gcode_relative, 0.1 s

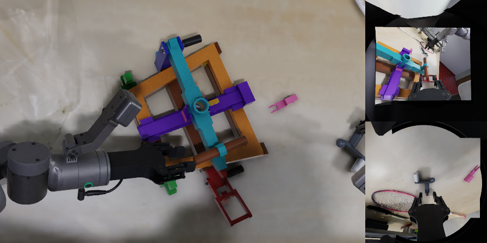R 361 -342 66, 15 -8 -99, 61 79 2, 38. L 289 64 130, 16 -95 -25, -69 -29 66, 35. Camera 178 198 848, 24 -18 -96, 1 -98 18

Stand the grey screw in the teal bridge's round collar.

T1 G91 G1 X0.6 Y-0.8 Z-9.5 A0.0 B0.0 C0.0 S38.7
T2 G91 G1 X0.0 Y0.0 Z0.0 A0.0 B0.0 C0.0 S36.1
